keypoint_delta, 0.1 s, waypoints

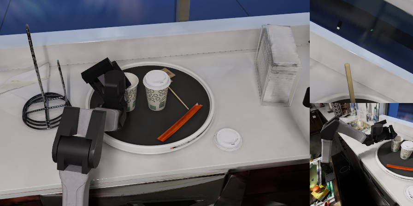R -139 820 1027, -28 5 96, 86 -43 27, 52. Camera 965, 0 67 74, 100 0 0

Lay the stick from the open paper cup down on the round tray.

R494490509508493504501496499
